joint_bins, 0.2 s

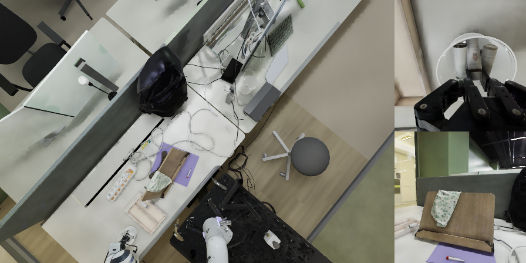R joints 43 38 4 -110 -22 153 68, 446 464 61, 16 -1 -99, 7 100 0, 22. Camera 484 -412 1295, 4 -5 -100, -77 -64 0

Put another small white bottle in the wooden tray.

118 125 137 132 137 116 116 1
